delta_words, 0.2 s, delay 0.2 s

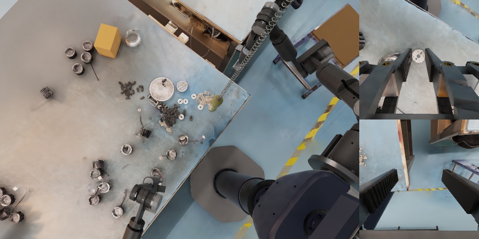R 303 1261 433, 5 100 -3, 66 -1 75, 74. L -77 1340 -116, 18 98 -1, -18 3 -98, 24. Camera 1376, 1 99 14, 100 -1 0

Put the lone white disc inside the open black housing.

R right 1 away 2 L left 25 up 6 near 12 tipnear 1 tipleft 2 close 1
